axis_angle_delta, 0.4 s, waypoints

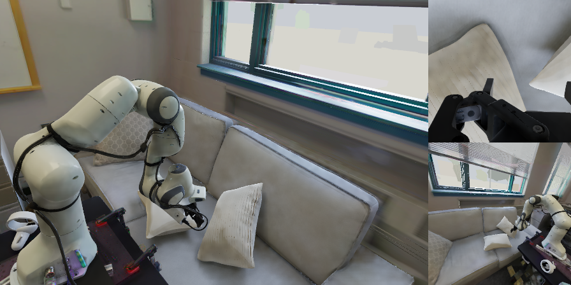R 493 34 181, 24 2 -97, -4 100 2, 83. Camera -63 -677 1059, 61 65 -45, 74 -67 4

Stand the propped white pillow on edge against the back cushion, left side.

position: -0.3 -0.9 -2.4; rotation: -0.40 -0.90 0.18 1.0
